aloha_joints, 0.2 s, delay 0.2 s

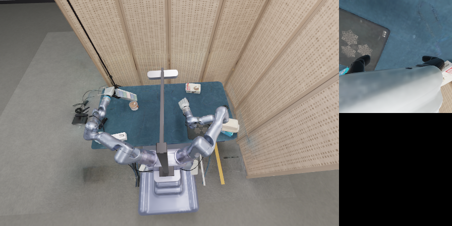R joints 52 -75 36 -124 -2 75 -105, 434 -188 204, 10 -24 -97, 92 39 0, 94, tips -1 75 137, -8 155 143, -18 87 88, -34 86 78, -51 86 70. L joints -39 -62 -28 -57 95 23 -49, 583 399 255, 25 -53 -81, 97 16 19, 68, tips -8 89 123, 2 146 142, 15 85 91, 30 85 78, 46 87 67. Camera -184 -21 1300, 46 -2 -89, -5 -100 0
[-0.683, -1.088, -0.481, -0.989, 1.652, 0.409, -0.855, 0.69, -0.008, 0.089, 0.123, 0.002, 0.146, 0.142, 0.015, 0.085, 0.091, 0.030, 0.085, 0.078, 0.046, 0.087, 0.067, 0.914, -1.310, 0.623, -2.156, -0.039, 1.317, -1.837, 0.94, -0.001, 0.075, 0.137, -0.008, 0.155, 0.143, -0.018, 0.087, 0.088, -0.034, 0.086, 0.078, -0.051, 0.086, 0.070]

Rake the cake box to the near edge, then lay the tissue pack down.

[-0.549, -1.034, -0.354, -1.022, 1.813, 0.658, -1.142, 0.25, -0.008, 0.089, 0.124, 0.002, 0.146, 0.142, 0.015, 0.085, 0.091, 0.030, 0.085, 0.078, 0.046, 0.087, 0.067, 0.881, -1.278, 0.654, -2.152, -0.022, 1.247, -1.800, 0.99, -0.001, 0.075, 0.137, -0.008, 0.154, 0.143, -0.018, 0.087, 0.088, -0.034, 0.086, 0.078, -0.051, 0.086, 0.070]
